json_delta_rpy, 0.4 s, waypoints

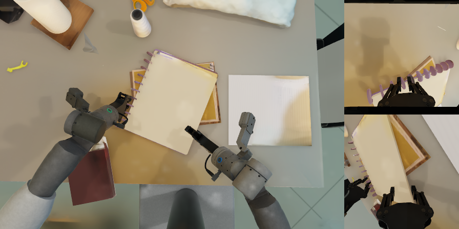R 313 -26 30, 42 49 -76, -50 -58 -64, 44. L 411 182 21, 36 -16 -92, 85 -36 39, 17. Camera 295 -4 861, 9 5 -99, 0 -100 -5

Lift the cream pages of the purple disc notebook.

{"right": {"position": {"x": 0.7, "y": 3.6, "z": 5.8}, "rotation": {"roll": 0.6, "pitch": -0.5, "yaw": 0.0}, "grip": 0.62}, "left": {"position": {"x": 0.1, "y": 0.1, "z": 0.1}, "grip": 0.22}}
